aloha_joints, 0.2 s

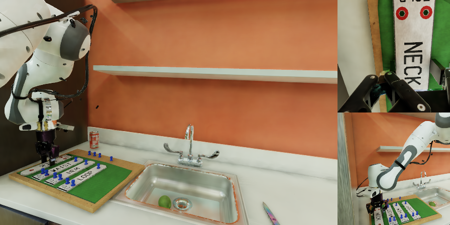R joints 4 40 36 -112 -36 140 -114, 469 385 142, 1 0 -100, -9 -100 0, 51. Camera -78 -368 532, 95 28 -16, 29 -96 5
[0.076, 0.692, 0.626, -1.958, -0.623, 2.437, -1.995, 0.61]

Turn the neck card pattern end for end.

[0.033, 0.641, 0.671, -1.977, -0.583, 2.400, -2.025, 0.14]
